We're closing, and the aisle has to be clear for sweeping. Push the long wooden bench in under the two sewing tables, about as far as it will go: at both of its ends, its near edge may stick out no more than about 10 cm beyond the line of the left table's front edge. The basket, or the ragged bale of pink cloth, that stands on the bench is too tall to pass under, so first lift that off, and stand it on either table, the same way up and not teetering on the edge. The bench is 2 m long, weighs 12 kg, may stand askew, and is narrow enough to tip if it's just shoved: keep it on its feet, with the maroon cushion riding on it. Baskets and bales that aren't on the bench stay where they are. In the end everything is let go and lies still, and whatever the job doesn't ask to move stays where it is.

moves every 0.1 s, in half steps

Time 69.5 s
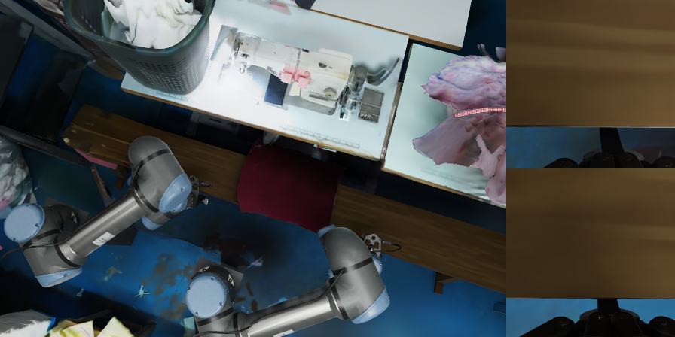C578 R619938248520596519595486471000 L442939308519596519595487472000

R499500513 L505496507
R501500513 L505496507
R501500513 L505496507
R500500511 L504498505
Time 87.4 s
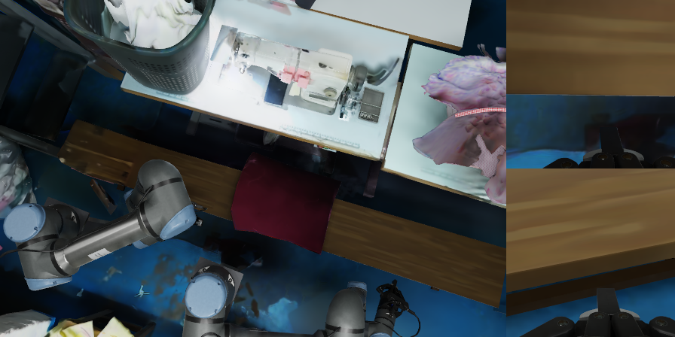C578 R650940215545560566584497446000 L436939285520596519595486472000

R493504503509500500500
R493504503508500503500
R494504501
R496504502
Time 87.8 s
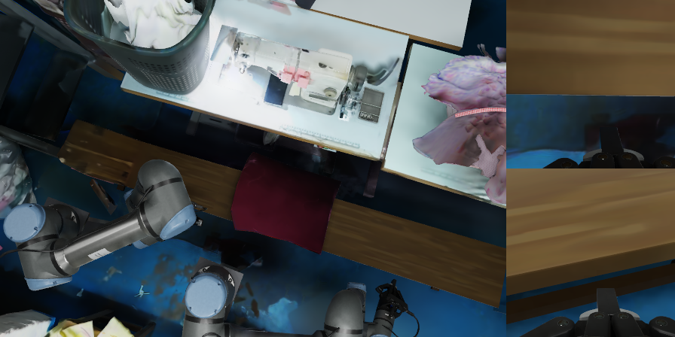C578 R650940216545557569584500446000 L436939285520596519595486472000

R498504501
R498504501
R498504501
hold
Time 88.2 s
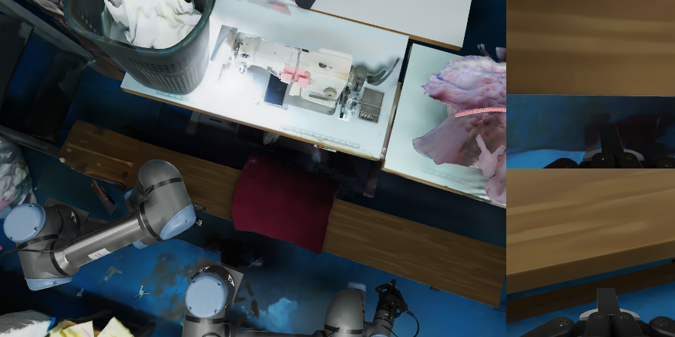C578 R650940216545557569584500445000 L436939285520596519595486472000

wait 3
R502498504
R504496509500502500500
R506498513
R507498517
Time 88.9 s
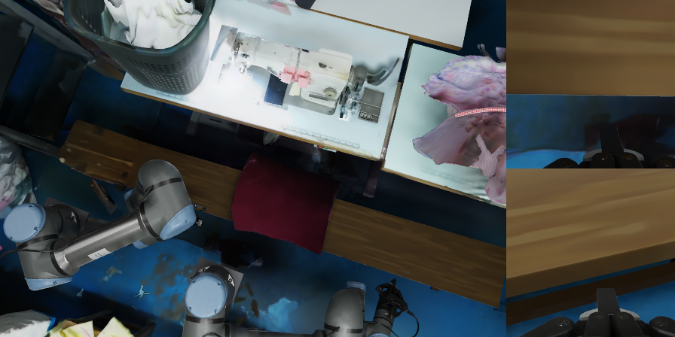C578 R650940217545557568583500444000 L436939285520596519595486472000

R505498517
R505498515
R505500515
R504500514
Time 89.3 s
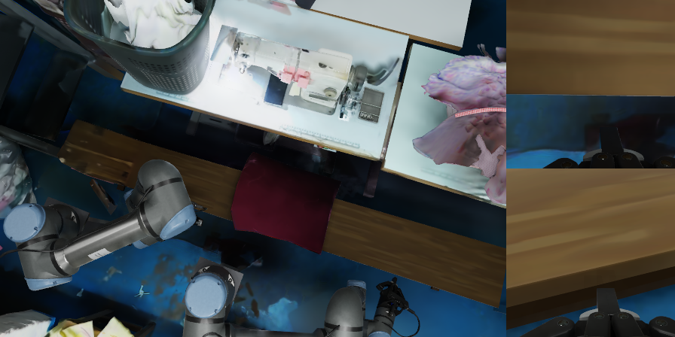C578 R651940218545557568583500444000 L436939285520596519595486472000

R503500512
R503498512
R503498512499498498500
R504498514
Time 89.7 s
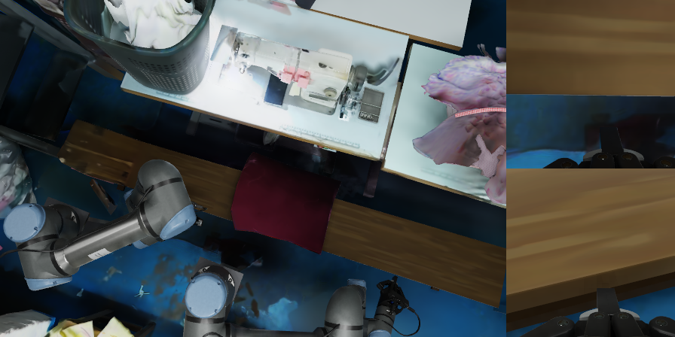C578 R651940219545557568583500445000 L436939285520596519595486472000

R504496514
R504498514
R504498514500498500500
R505496515
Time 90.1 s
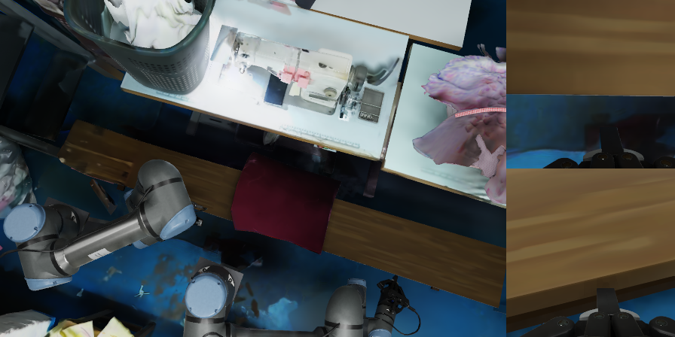C578 R652940220545557568583500445000 L436939285520596519595486472000

R506496519
R505496522
R507496525
R500500500500500500500
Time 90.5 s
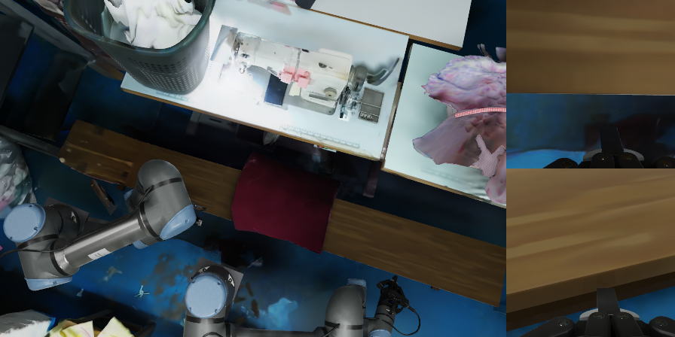C578 R652940220545558568583500445000 L436939285520596519595486472000

hold
R488502481
R497498488
R497498493
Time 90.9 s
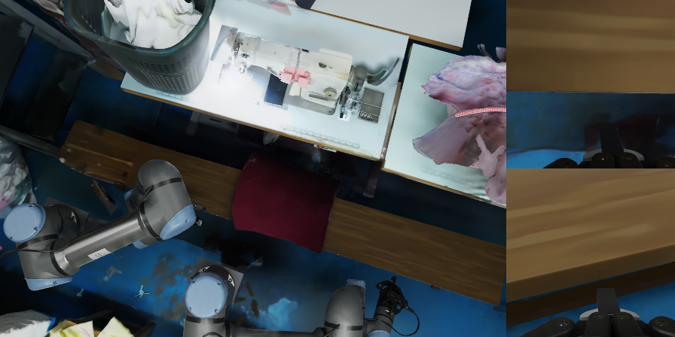C578 R650941219545558568583501444000 L436939285520596519595486472000

R504494498
R504494498
R505492502
R507488506501498497500
R506490508
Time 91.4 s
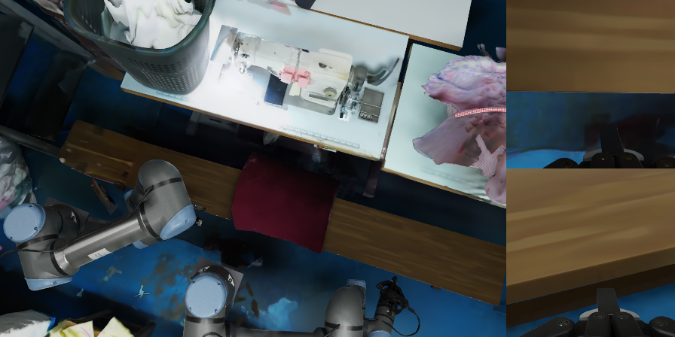C578 R651940219545557568583500445000 L436939285520596519595486472000

R507492510
R504496509
R505498511
R503498512
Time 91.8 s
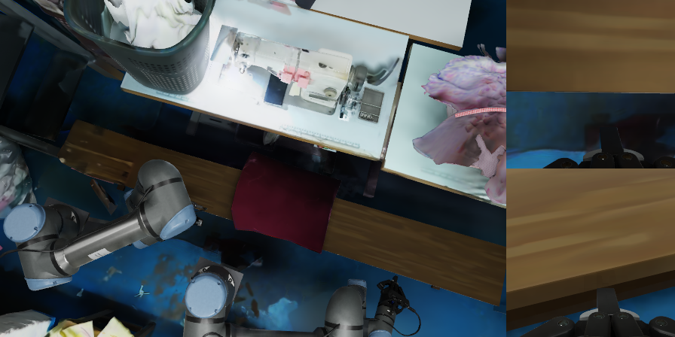C578 R652939220545557569583500445000 L436939285520596519595486472000

R505496511
R503498512
R503496512
R503496512
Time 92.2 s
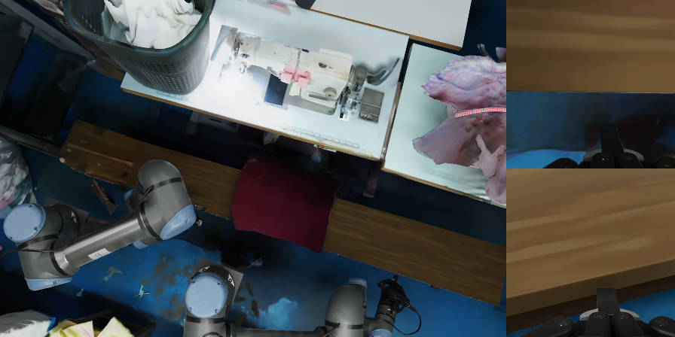C578 R652939221545557569583500445000 L436939285520596519595486472000

R502494510
R504496509
R504496509
R505496511
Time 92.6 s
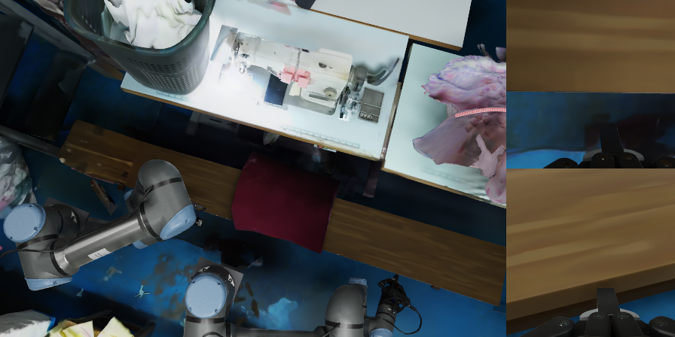C578 R652939221545557568583500445000 L436939285520596519595486472000

R503496512500498500500
R503496512
R502496514
R502494514
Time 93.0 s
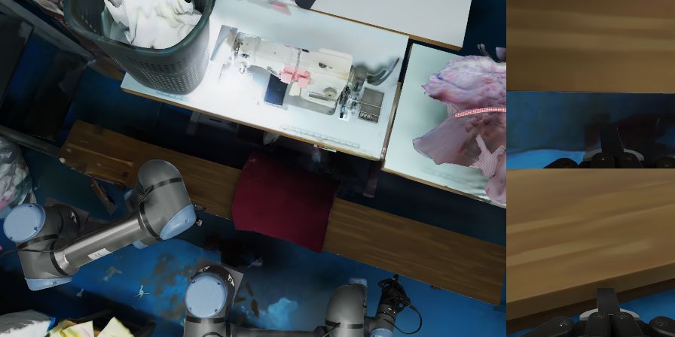C578 R652939221545557568583500445000 L436939285520596519595486472000

R503494516
R503494516
R505494517
R503496518
R504496520
R500500500500500500500
R500500500
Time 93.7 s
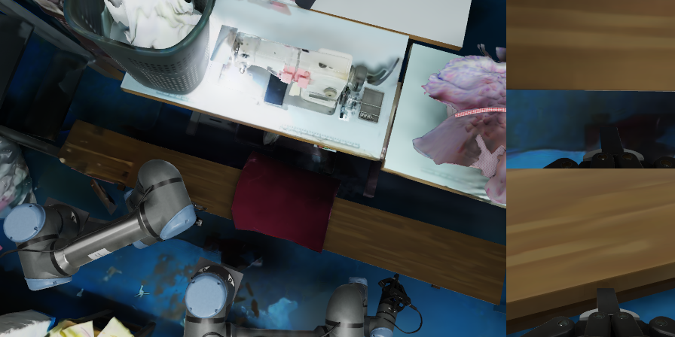C578 R653939222545557568583500445000 L436939285520596519595486472000

R493500490
R498498490
R499500492
hold
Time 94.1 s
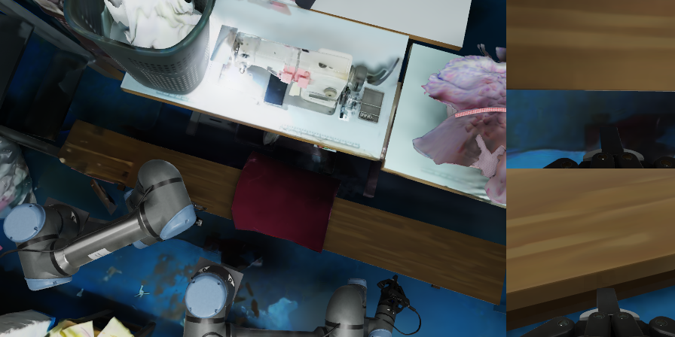C578 R652939220545557568583500445000 L436939285520596519595486472000

hold
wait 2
R498504501
R498506501
R498510501
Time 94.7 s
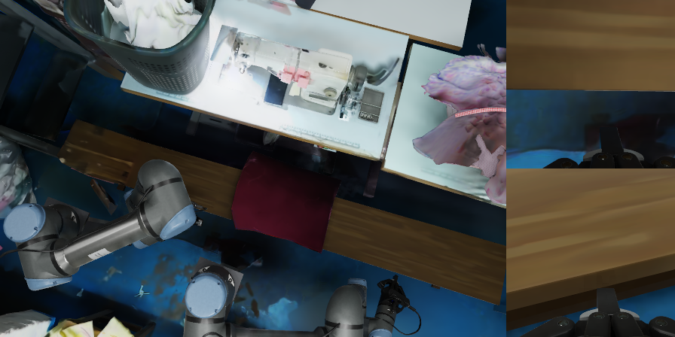C578 R652940220545557568583500445000 L436939285520596519595486472000

R498510501
R498508501
R500506504
R502502506
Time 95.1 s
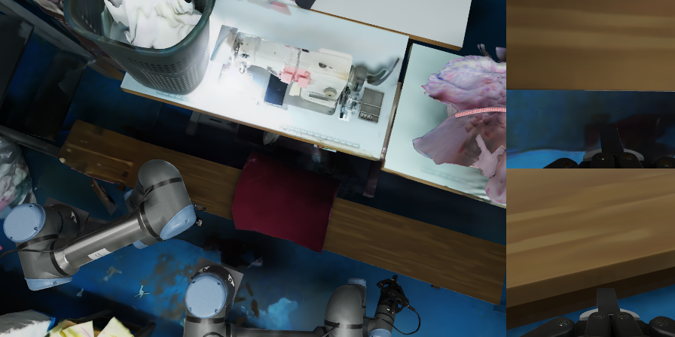C578 R652941220545557568583500445000 L436939285520596519595486472000

R501502508
R501500508500498500500
R502500510
R503498512
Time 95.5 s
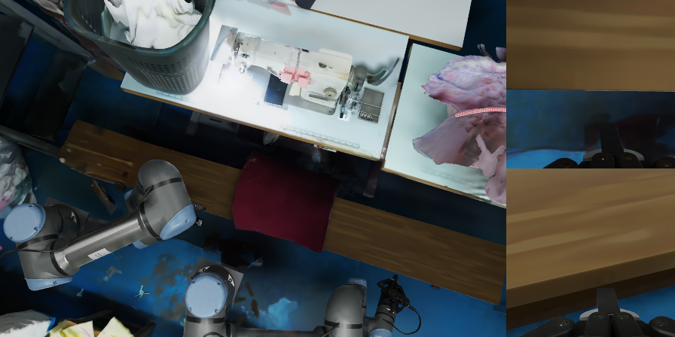C578 R652941221545557569583500445000 L436939285520596519595486472000

R501496513
R501496513
R502494510
R504492509
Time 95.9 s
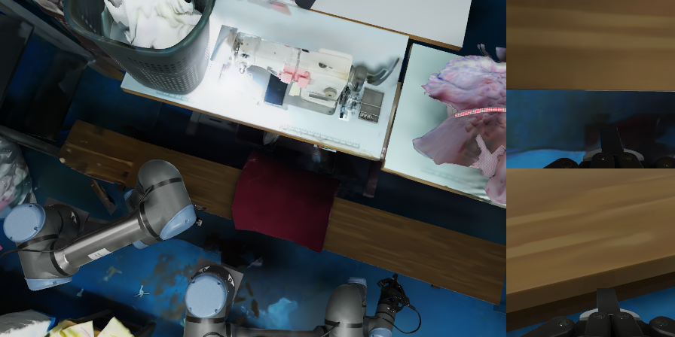C578 R652940222545557569584501445000 L436939285520596519595486472000

R504492509
R505494511
R504496509
R503496507
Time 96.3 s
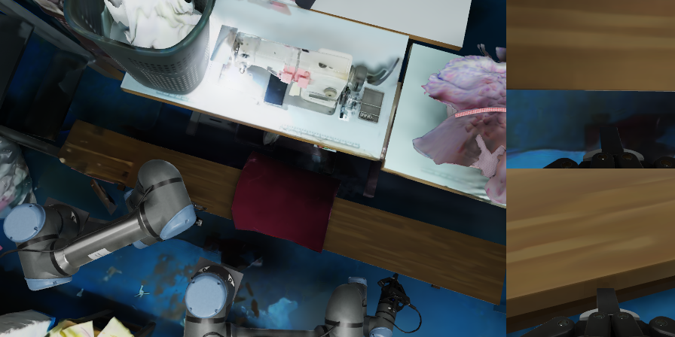C578 R652940222545557568583500445000 L436939285520596519595486472000

R502496506
R503496507
R502496506
R502496506
R501496506
R501496506
R501496506
R502498506
R502498506
R502498506
R500500500
R500500500
hold
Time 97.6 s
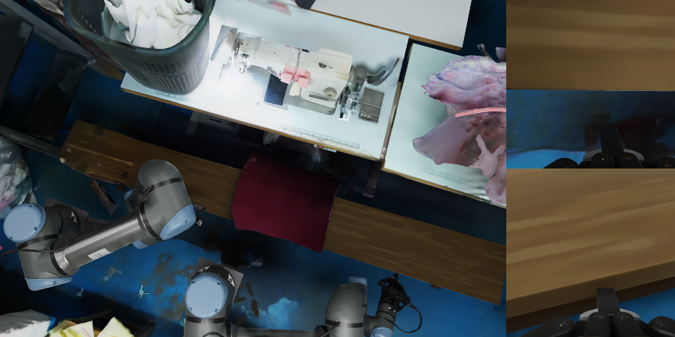C578 R652940222545557569584500445000 L436939285520596519595486472000

R495502498
R497502499
hold
R497502497
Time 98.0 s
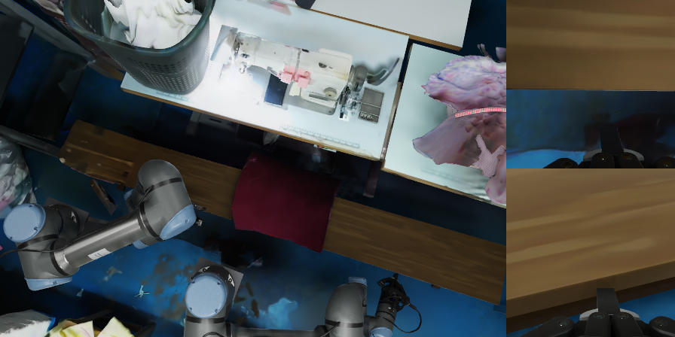C578 R652940222545557569584500445000 L436939285520596519595486472000

R497502497
R498502501
R502502504
R502502506
R504500509
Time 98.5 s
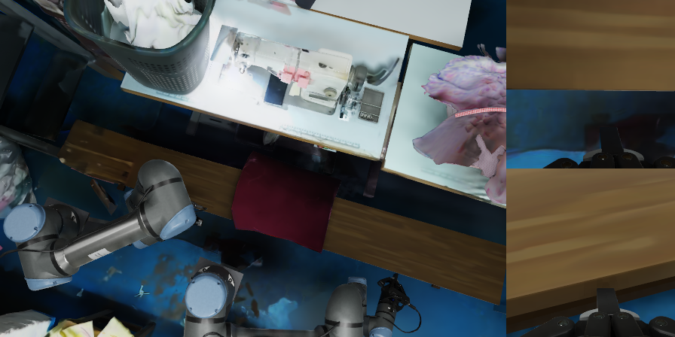C578 R652940222545557569584500445000 L436939285520596519595486472000

R503500512
R504498514
R505498515
R503498518500496500500
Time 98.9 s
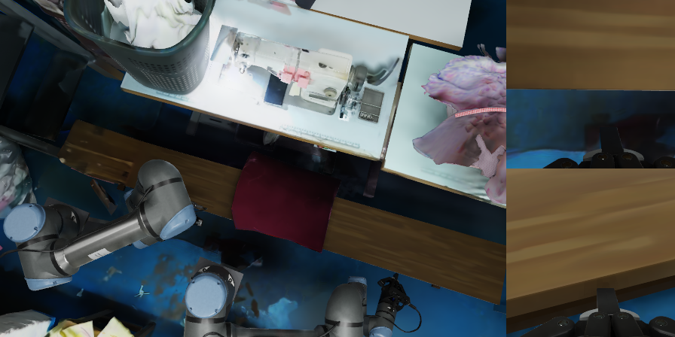C578 R652940222545557568583500445000 L436939285520596519595486472000

R500500500500500500500
R500500500
R493500490
R496500491
